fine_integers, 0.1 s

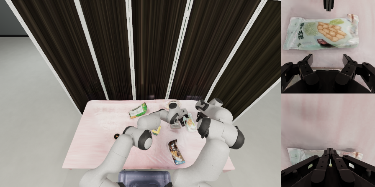R 576 -545 52, 0 21 -98, -100 -7 -1, 1. L 568 -391 43, 3 -48 -88, -100 -6 0, 72. Camera -67 40 1153, 68 0 -73, 0 -100 0
57601,-54507,5195,-21821,20266,2225,146,56831,-39084,4274,20075,-18816,5077,7184

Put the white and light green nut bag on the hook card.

57500,-54775,4686,-21885,20508,2055,11,56834,-39085,4276,20075,-18816,5079,7200
